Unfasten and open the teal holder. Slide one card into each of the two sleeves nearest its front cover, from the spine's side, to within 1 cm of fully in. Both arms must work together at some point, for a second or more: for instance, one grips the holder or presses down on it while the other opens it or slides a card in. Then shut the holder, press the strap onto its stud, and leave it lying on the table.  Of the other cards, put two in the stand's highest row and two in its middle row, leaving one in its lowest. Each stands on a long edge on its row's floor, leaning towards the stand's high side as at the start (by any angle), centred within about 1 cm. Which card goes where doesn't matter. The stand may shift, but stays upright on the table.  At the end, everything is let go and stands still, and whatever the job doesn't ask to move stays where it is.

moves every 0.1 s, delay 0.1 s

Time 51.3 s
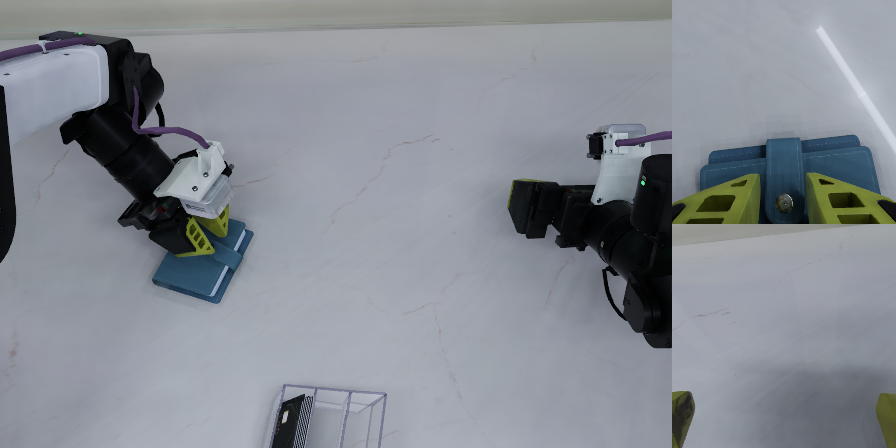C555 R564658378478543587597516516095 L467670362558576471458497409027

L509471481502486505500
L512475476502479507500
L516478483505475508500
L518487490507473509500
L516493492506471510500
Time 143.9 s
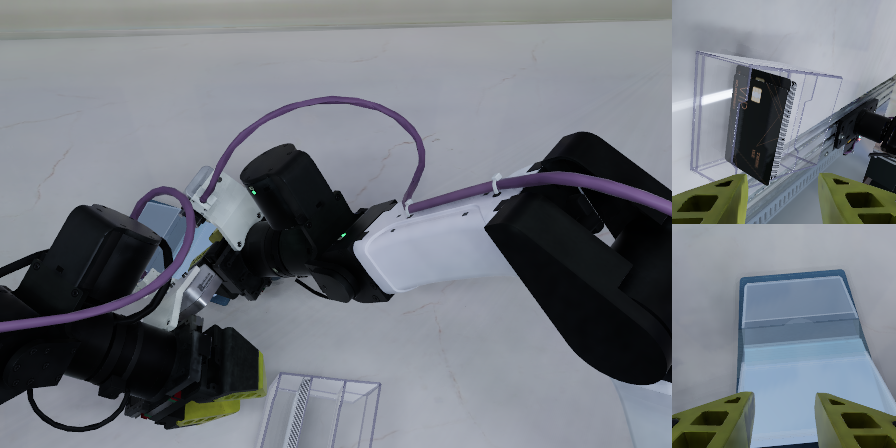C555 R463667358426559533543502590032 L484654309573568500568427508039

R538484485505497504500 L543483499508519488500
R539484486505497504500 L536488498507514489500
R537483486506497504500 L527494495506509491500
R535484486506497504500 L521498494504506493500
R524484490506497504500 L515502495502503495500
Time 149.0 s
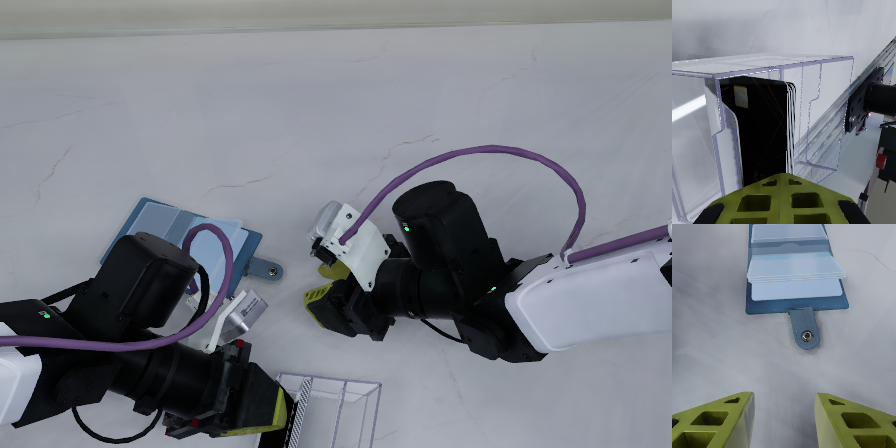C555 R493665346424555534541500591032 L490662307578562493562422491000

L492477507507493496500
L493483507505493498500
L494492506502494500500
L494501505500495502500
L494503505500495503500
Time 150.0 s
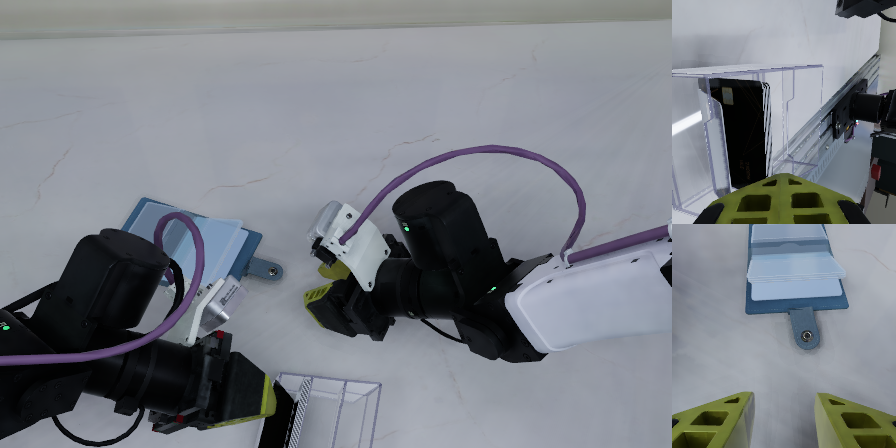C555 R493665346424555534541500591032 L488656308580559501559420490000

hold
hold
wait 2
L500500500507505498540
L499500500513509496540
L499499500520513494540
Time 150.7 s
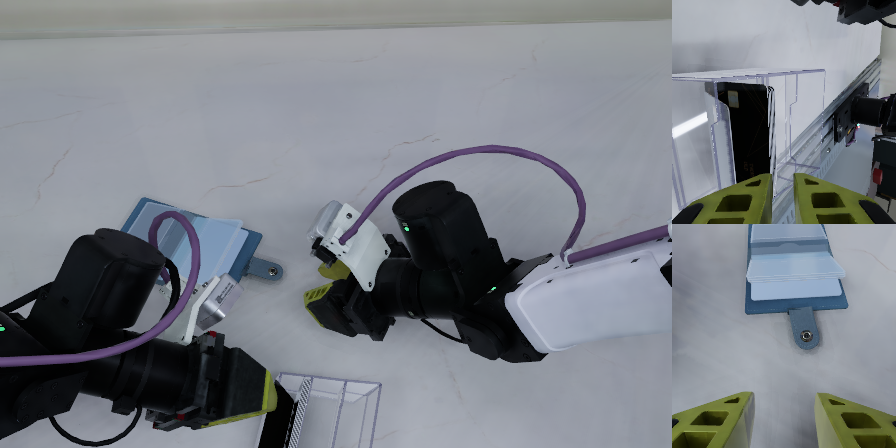C555 R493665346424555534541500591032 L487657309580560502560421489026

L502495501525517491540
L505490501528519489540
L506488501529521488529
L506487501529521488513
L506487500529522487505
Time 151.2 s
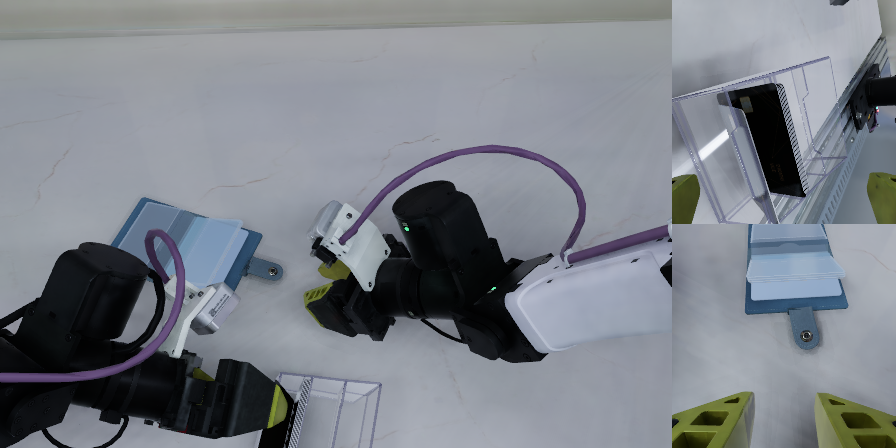C555 R493665346424555534541500591032 L485659309583556504554424464092

L506489499529522487500
L506491498529522488500
L505492498529522488500
L505491498529522488500
L505492497529522488500
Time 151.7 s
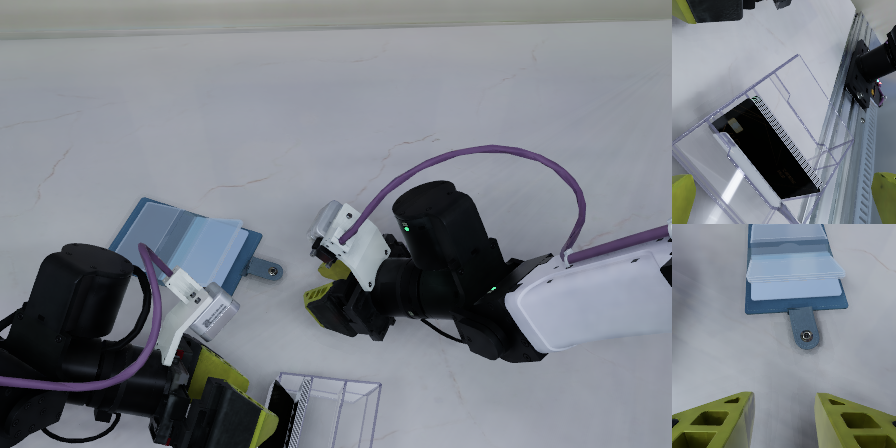C555 R493665346424555534541500591032 L484658310588548502537435434094

L505492496529522488500
L504493496528522488500
L503493496528522488500
L503493496528522488500
L504491496529522488500
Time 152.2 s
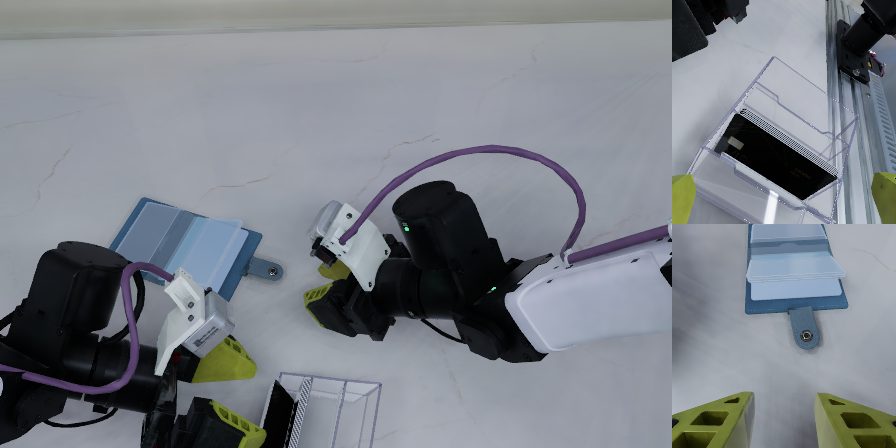C555 R493665346424555534541500591032 L484659310591541496517455412094

L505490496529522488500
L505489498529521487500
L505488499528521487500
L504489499527521487500
L505492498520516489500
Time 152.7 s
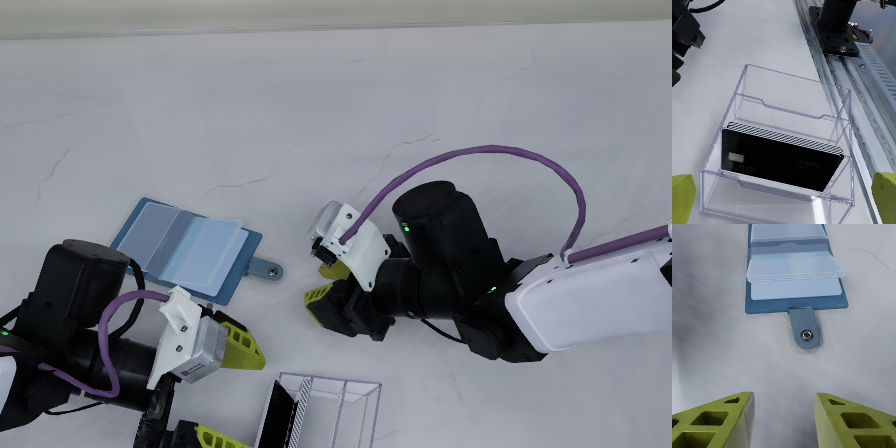C555 R493665346424555534541500591032 L484659309592537489495483402094

L505497496513510491500
L506500495507506492500
L506502495505504492500
L506501495503503493500
L506497496501503494500
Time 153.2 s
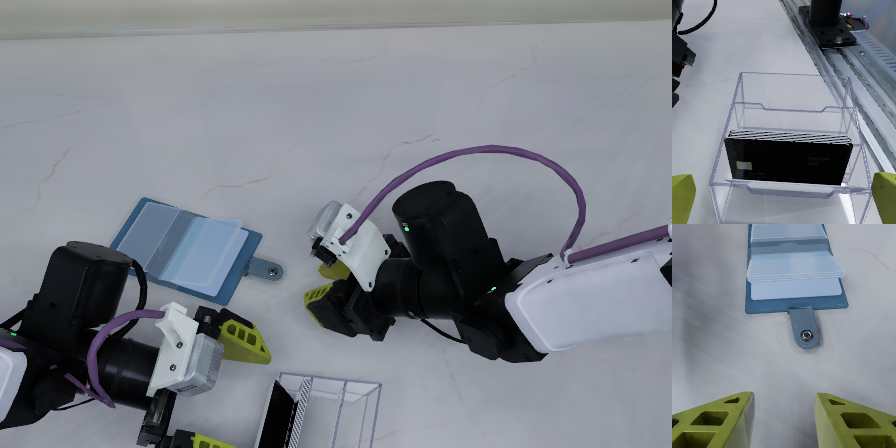C555 R493665346424555534541500591032 L484661310593534489489498401094

L506494497501503495500
L506495496500504496500
L505496494499504496500
L504498492498504497500
L503498493498504497500
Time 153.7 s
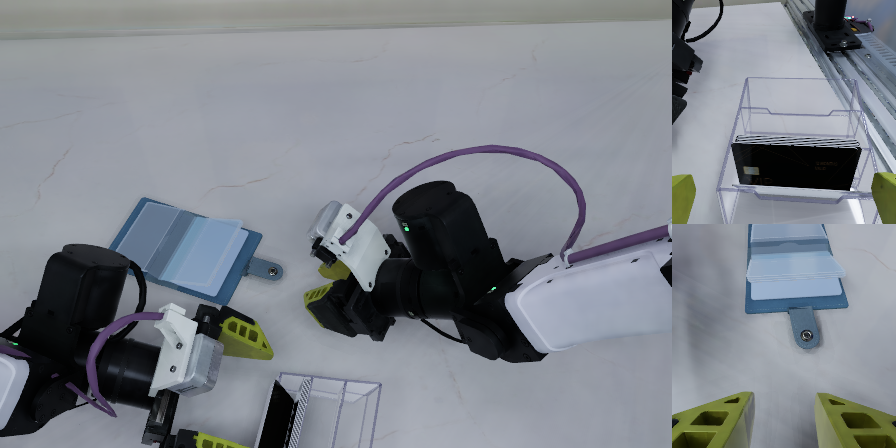C555 R493665346424555534541500591032 L485660310594531490489501401094

L502498495499503498500
L501498497
L501498498
L500499499
hold
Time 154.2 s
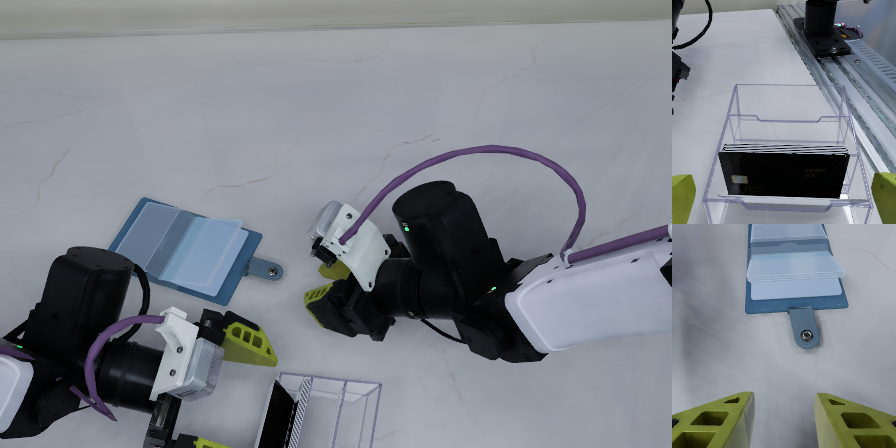C555 R493665346424555534541500591032 L486660309595529487486500401094

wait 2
L500502499
L500504497500501501500
L500506496
L500508496500502501500
L499511497
L499512498501502502500
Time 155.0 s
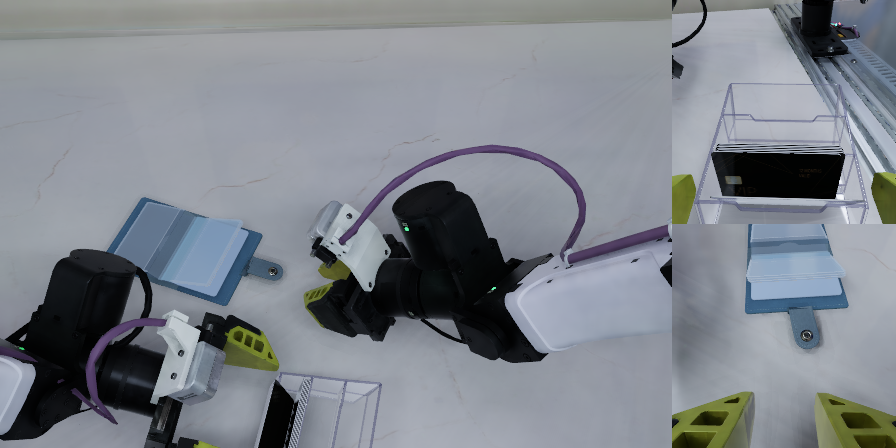C555 R493665346424555534541500591032 L486661308594529485485498401094

L500511499502502501500
L500510500502503501500
L501507500502502501500
L501503501503502500500
L501500502503501500500
